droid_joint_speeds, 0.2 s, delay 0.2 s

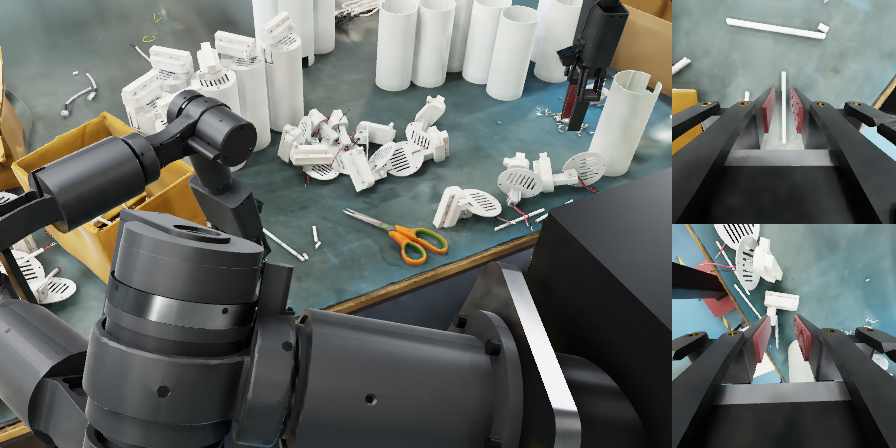R joints -57 52 106 -96 55 132 -38, 490 -385 153, -3 2 -100, 92 -40 -4, 31. L joints 31 53 -34 -90 -70 75 -5, 504 243 18, 10 -18 -98, -88 -47 -1, 21. Camera -212 421 817, 65 -30 -69, -42 -91 0

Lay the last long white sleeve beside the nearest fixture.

[0.00, 0.00, 0.00, 0.00, 0.00, 0.00, 0.00, 0.62, 0.00, 0.00, 0.00, 0.00, 0.00, 0.00, 0.00, 1.00]
